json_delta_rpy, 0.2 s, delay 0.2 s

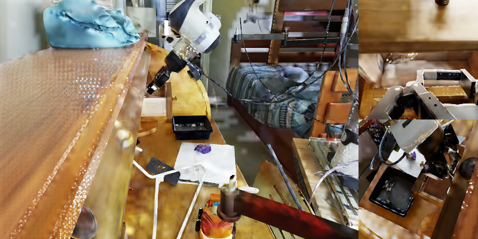R 711 -84 240, 65 23 -73, -33 94 1, 49. Camera 375 808 512, 22 -89 -39, -97 -24 0

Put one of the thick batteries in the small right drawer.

{"arm": {"position": {"x": 6.4, "y": 2.7, "z": -8.4}, "grip": 0.10}}
